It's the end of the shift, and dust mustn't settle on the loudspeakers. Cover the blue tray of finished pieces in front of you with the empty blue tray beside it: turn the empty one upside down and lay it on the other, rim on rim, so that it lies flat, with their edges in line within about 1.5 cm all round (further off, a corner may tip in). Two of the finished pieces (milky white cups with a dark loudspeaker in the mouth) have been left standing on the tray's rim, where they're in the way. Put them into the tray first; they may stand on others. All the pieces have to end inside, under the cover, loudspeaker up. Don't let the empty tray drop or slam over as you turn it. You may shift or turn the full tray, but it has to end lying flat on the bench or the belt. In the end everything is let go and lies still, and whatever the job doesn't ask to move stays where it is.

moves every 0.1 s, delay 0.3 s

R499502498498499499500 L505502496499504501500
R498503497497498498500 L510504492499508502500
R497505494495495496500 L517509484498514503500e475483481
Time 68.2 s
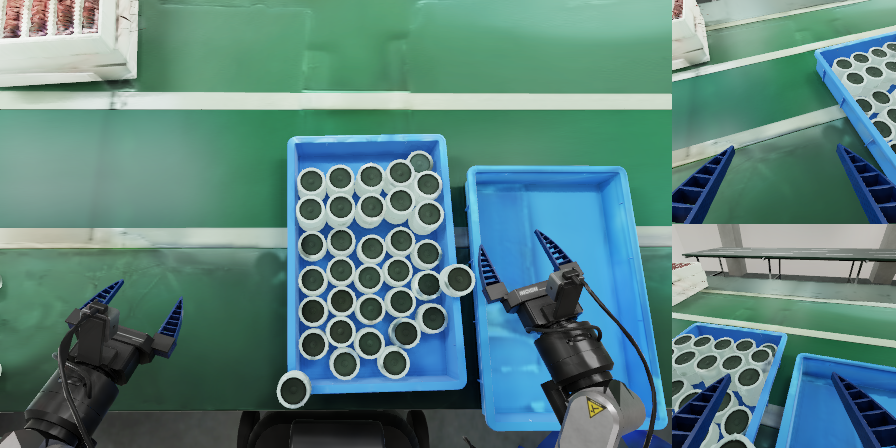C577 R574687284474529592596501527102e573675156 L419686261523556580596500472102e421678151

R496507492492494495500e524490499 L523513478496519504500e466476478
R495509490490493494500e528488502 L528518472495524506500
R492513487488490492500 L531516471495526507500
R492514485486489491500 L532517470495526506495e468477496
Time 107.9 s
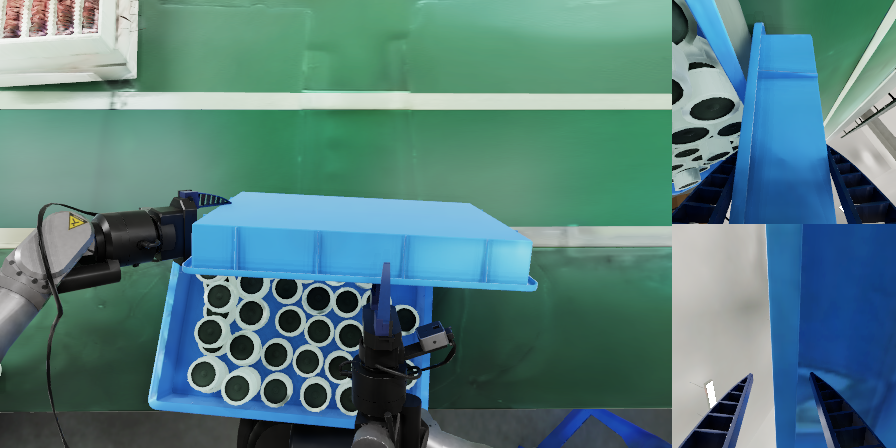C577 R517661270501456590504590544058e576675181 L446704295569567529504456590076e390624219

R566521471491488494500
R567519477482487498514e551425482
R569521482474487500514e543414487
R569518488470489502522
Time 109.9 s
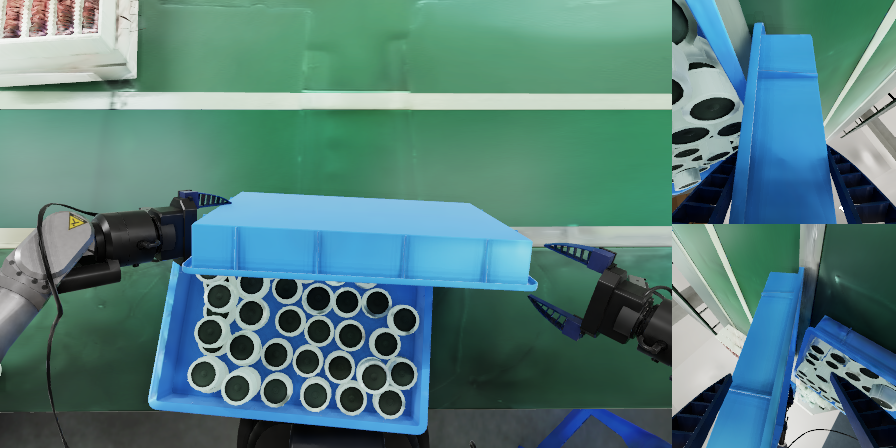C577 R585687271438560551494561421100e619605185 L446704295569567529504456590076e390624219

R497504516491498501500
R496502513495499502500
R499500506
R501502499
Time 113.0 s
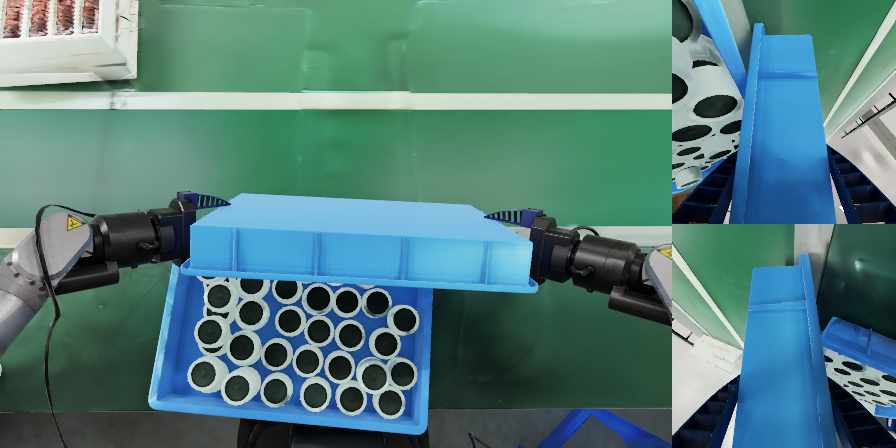C577 R568701287434566536496545411076e612624203 L446702294569567529505456590076e388623217

R478466475519502499490 L479464484519502498490
R473481471520502498490 L473478476520502498490
R482495477510501499490 L482494481510501499490
R481502477511501499490 L482502480511500499490
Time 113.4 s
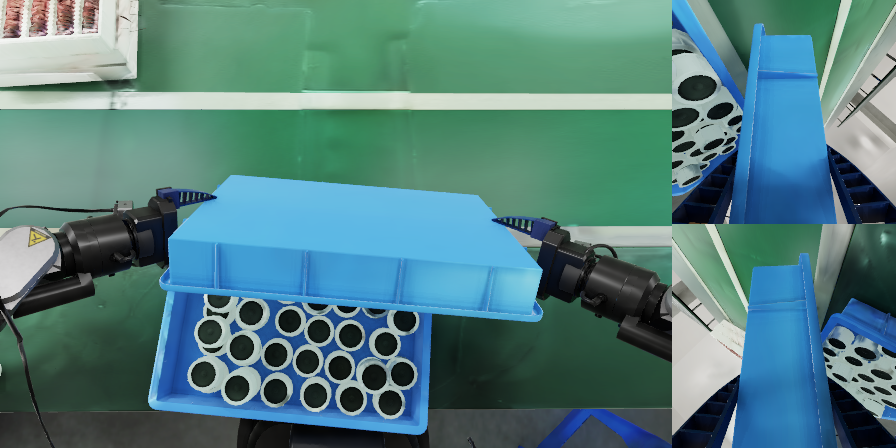C577 R564686283435557551494562422076e618613191 L442686293570559540507438578076e382616208

R474503475518500498490 L474503476518500498490
R468512463519500499490 L468512466519499498490
R472514463520500499490e486564436 L472514466519499498490
R477515466520501499490e474564437 L477515468520499498490
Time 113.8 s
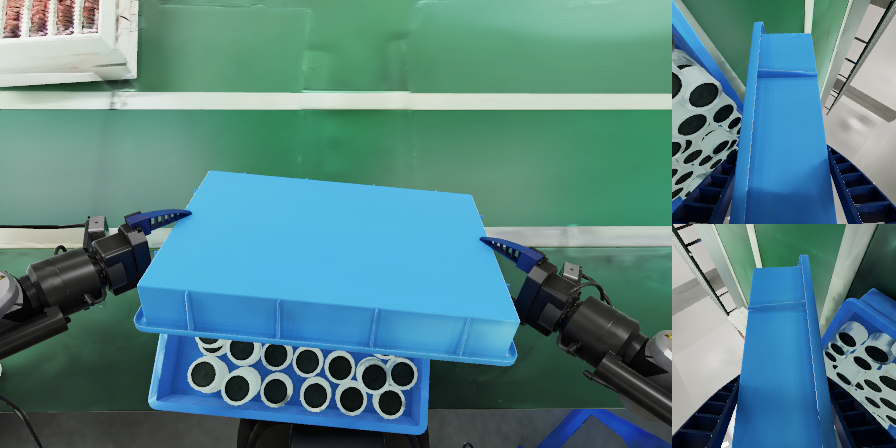C577 R555684273438546563495578438076e619613178 L433684284572548550507423563076e375615195

R481515468521501500490 L480516470521499497490
R485518469521500500490 L485519471521499497490
R488522469520500500490 L487521472520499497490
R490525473518501500490 L489524477518499498490
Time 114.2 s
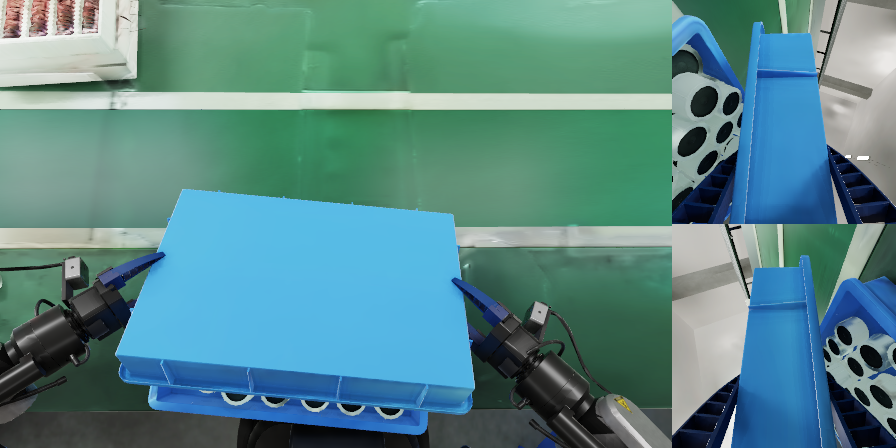C577 R545691259439528574498593463076e613636156 L423690270573529562505408538076e373621183

R491527476516501500490 L490525481517499498490e518553487
R494522485511500501490 L493521490512499499490e518543493
R496518493507500501490 L495516496508499499490
R497510498505500501490 L496507503505499500490
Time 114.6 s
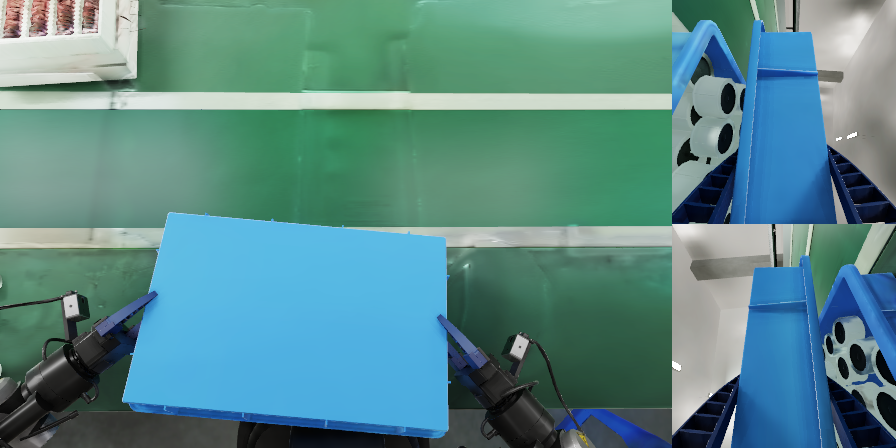C577 R540701247439508579501600491076e597653142 L419700257574509566502401511076e376638177

R498508500503500502490 L498505505503499500490
R498502501 L498501505
R498498501 L498498505
R498495500 L498496506
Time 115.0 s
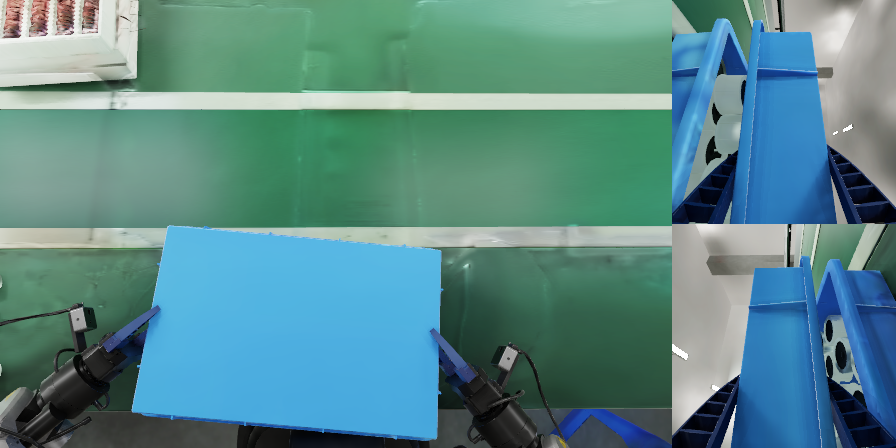C577 R540709244439501579501600499076e589660142 L418708254574503567502400502076e381651175

R498495500 L498496505
R498495500 L498496505
R498496500 L498496505
R498496500 L498496505
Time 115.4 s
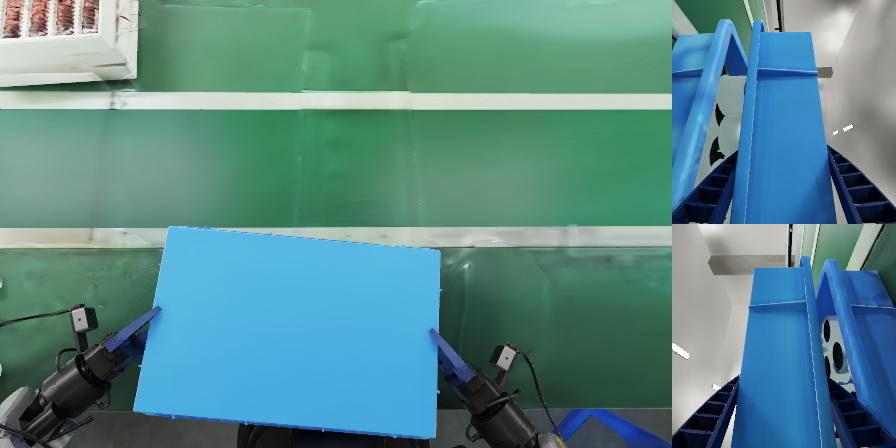C577 R539710244439500579500600500076e588662143 L418709254574503567502400502076e382652176

R499497500 L499497503
R499498500 L499498502
hold
hold
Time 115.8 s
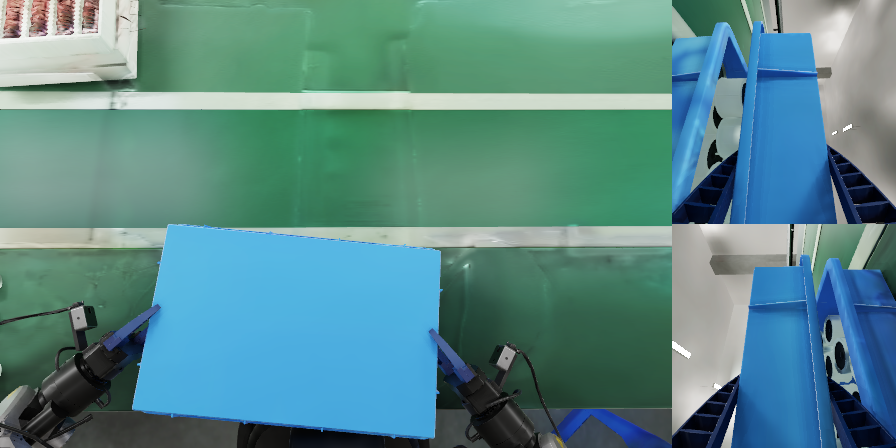C577 R539709244439499579500600501076e588662143 L418708255574502567502400501076e382652176

hold
R499502500501500499490 L498505499501500499490
R498504499501500498490 L497510497502499499490
R497505500499500492514 L499509498
R495504501497500486500 L500504499
R493503500497500479515
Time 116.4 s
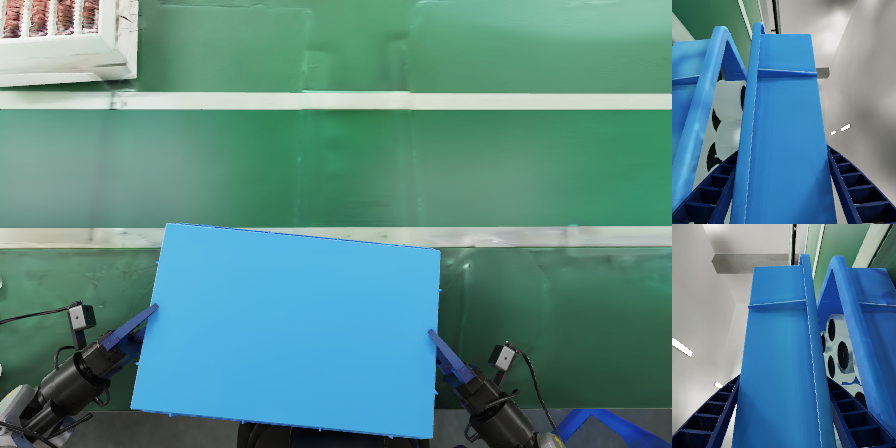C577 R538709244439498579500600502076e588661142 L417708255574500568501400499076e383653177

R493503500498500476505 L502501499
R497504500498500481512 L502501499
R501505499498500486510 L501501499500501502490
R508507499499500491505
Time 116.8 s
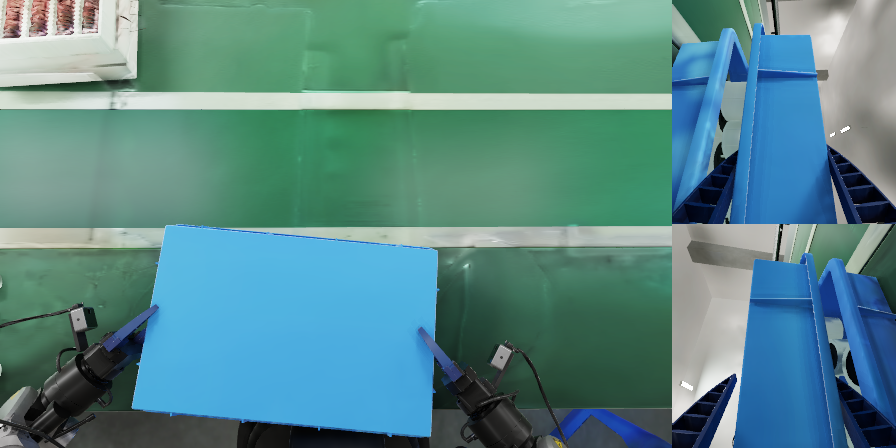C577 R536710244440514579521598499092e590657139 L416710255573500569500400499076e385656177

R515506499500500496500 L500501499
R520507500 L499502499500500503490
R522507500 L499502499500500503490
R524502500 L499501500500500503490e499499493
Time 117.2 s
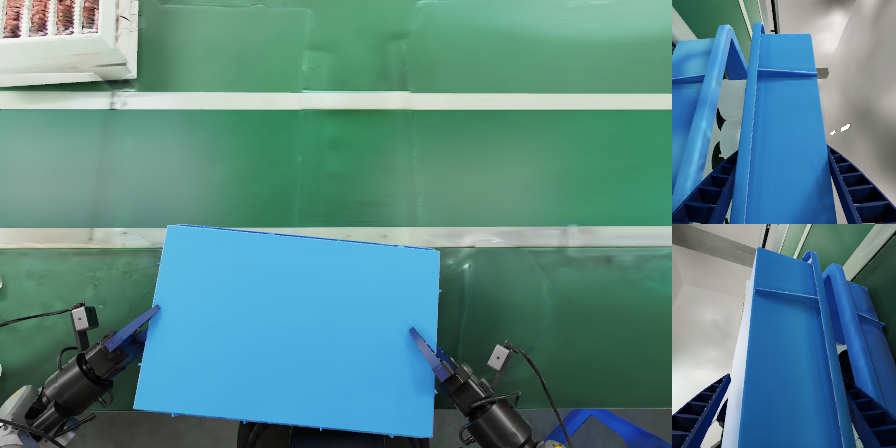C577 R536710244443523578536593498103e594653138 L417710254574500568501400499076e385655177

R526498501 L500502500500499503490e499499493
R529490494 L501500501500499507514
R531485487 L502500500499500510500
R528476479498501497500 L507498499501501516514
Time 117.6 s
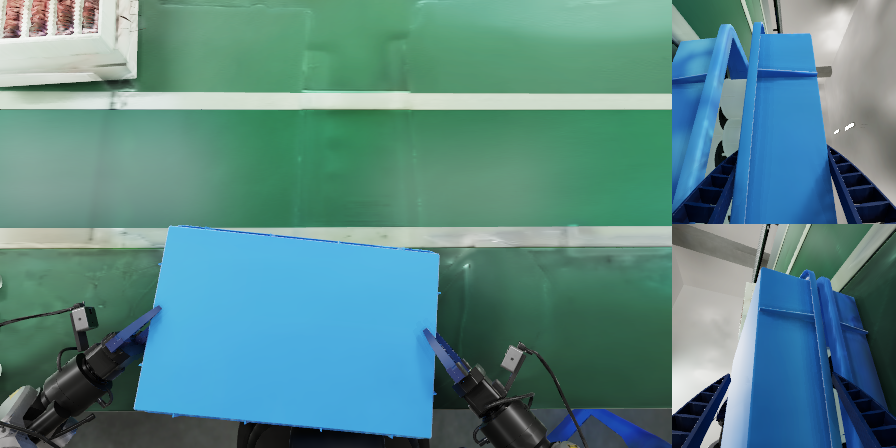C577 R542710244443524578536593498103e596650137 L417710254574502568504400499076e384654176

R524464477498501497500e503458473 L510500499502500521505
R516471481499501497500e499467478 L506501499501500517513
R513483488499502497500 L502501499501501512510
R508496494 L495502500501501507505
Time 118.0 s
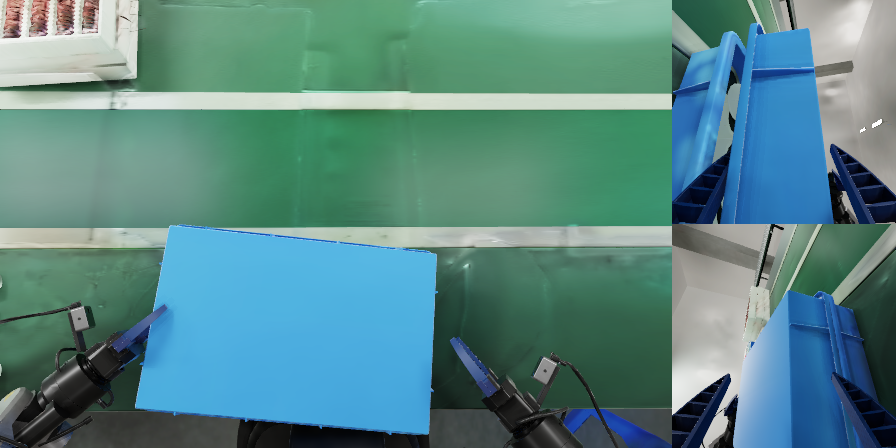C577 R551699238442523578535594499103e599641133 L419711255571516568524403498090e379647172

R506503498 L490500502
R506506499 L487501503
R506506500 L488500503e502506501
R505506500 L486496503e501503500
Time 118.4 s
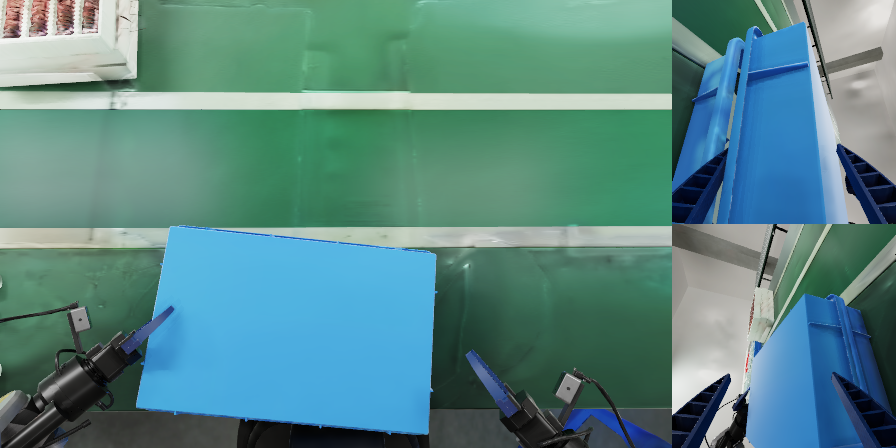C577 R554690234443523579535593499103e599632127 L417712254569526568538408497102e376640170

R505506500 L482491505
R504505500 L477485499
R503504500 L474481491
R502502500 L475469485
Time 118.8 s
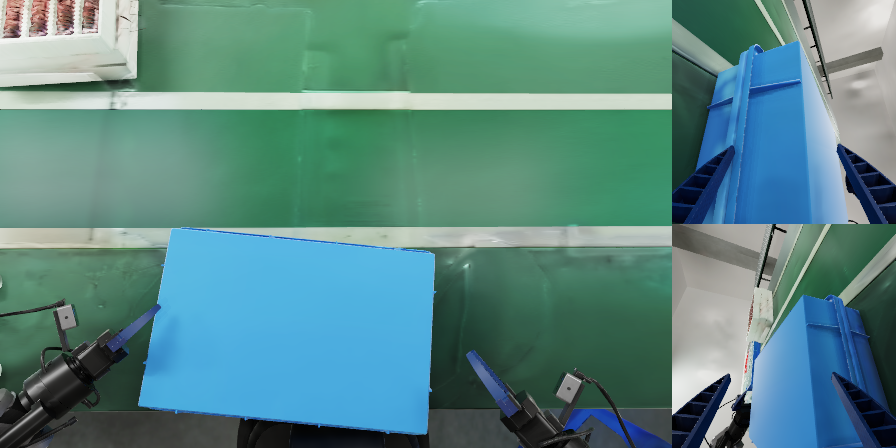C577 R554691234443524579536593498103e599632127 L411711255569526568538408496102e376641170

L480458481
L489465484
L495479488
L500491494
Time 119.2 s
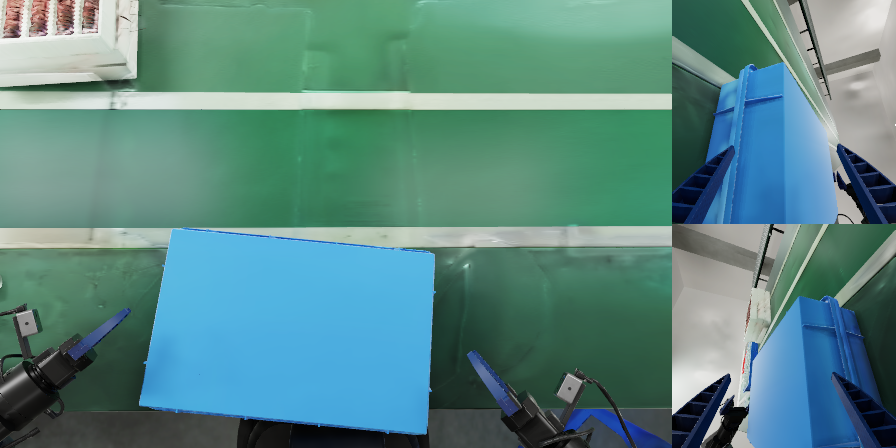C577 R555692234444525579537593497103e599632127 L401700252568525569538408496102e374633170

L502498498
L503501498e501502495
L502501499
L502501499
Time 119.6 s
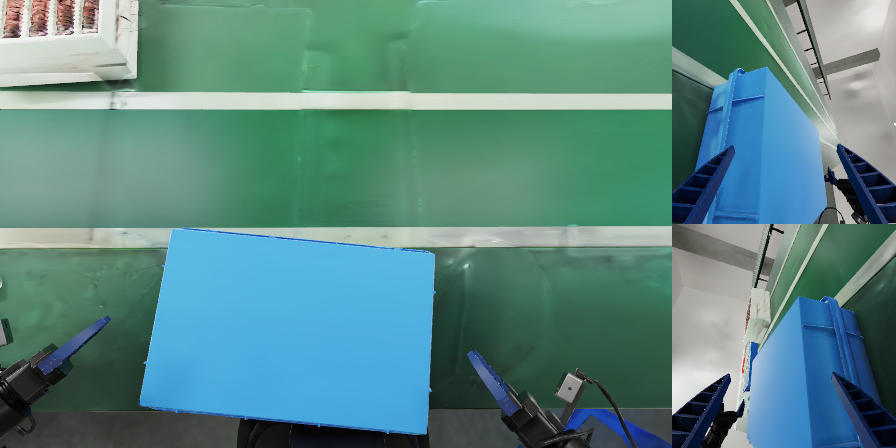C577 R555692234444525579537593497103e599632127 L398692249569525568538408496102e372622168

L502501499
L502501499
hold
hold
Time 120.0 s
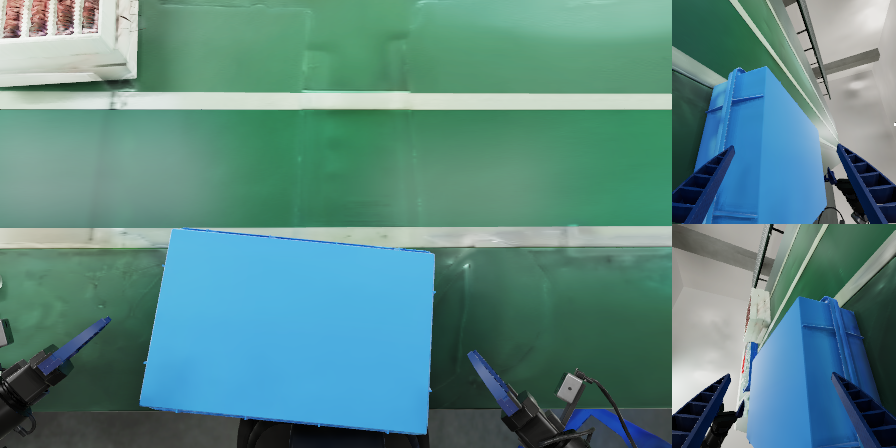C577 R555692234444525579537593497103e599632127 L399692248569525568538408496102e372623167

hold
hold
hold
hold
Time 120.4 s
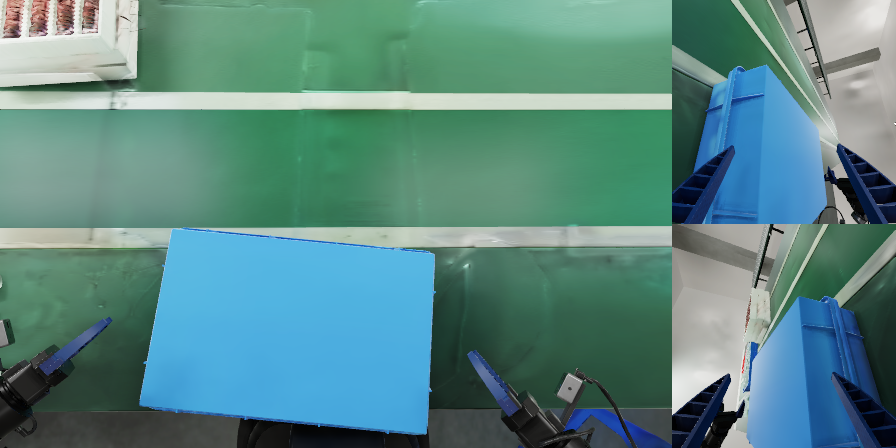C577 R555692234444525579537593497103e599632127 L399692248569526568538408496102e372623167

hold
hold
hold
hold
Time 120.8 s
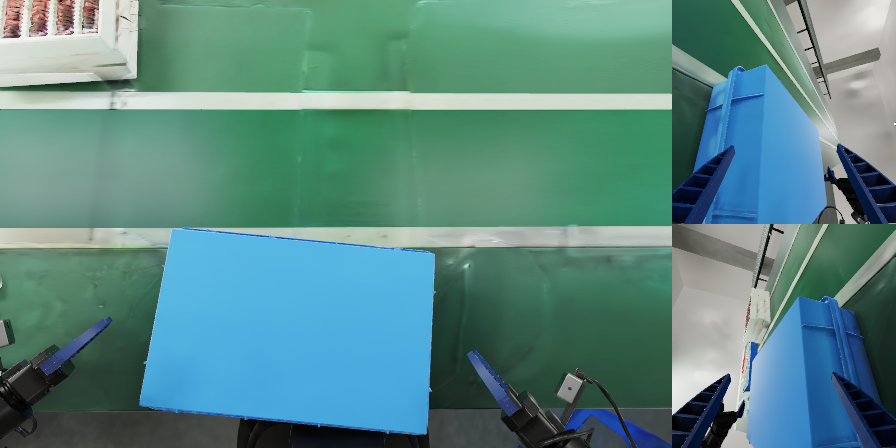C577 R555692234444525579537593497103e599632127 L399692248569526568538408496102e372623167

hold
hold
hold
hold
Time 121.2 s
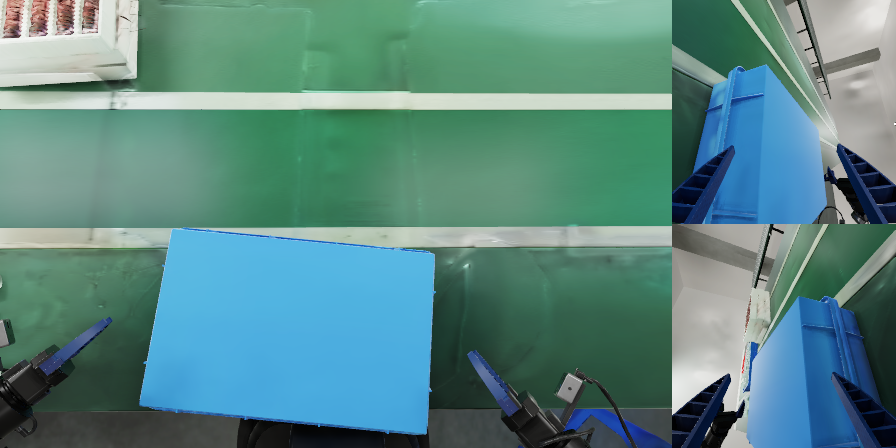C577 R555692234444525579537593497103e599632127 L399692248569526568538408496102e372623167

done
